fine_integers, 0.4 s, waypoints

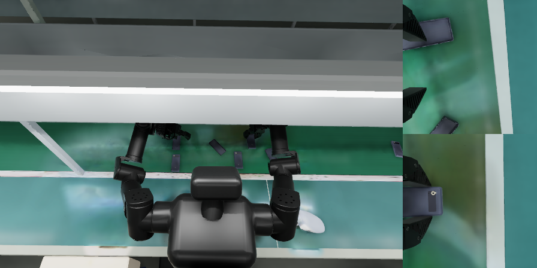R 596 -277 42, 24 3 -97, 3 -100 -3, 47. L 550 147 88, 25 -30 -92, -23 -94 24, 72. Camera -181 43 1219, 56 -1 -83, 1 -100 1
59574,-27688,4170,-30884,-371,-3704,4694,55008,14699,8773,28204,-2827,4076,7177

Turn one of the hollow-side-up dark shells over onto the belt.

59840,-28533,1443,-31270,-78,-3399,2977,55072,18715,6696,31425,274,110,7186
